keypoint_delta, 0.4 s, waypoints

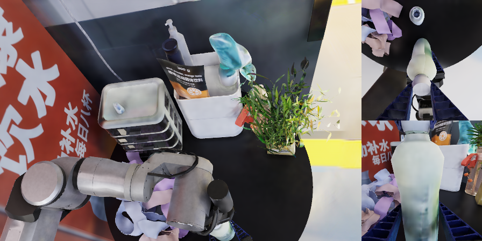R -107 912 130, -42 -1 91, 91 -1 42, 63. L -106 795 121, 0 100 0, 96 0 29, 31. Camera 1063, -21 86 46, 97 24 0

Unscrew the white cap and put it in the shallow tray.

R500502499537502517463503483 L500496500463499501536499500
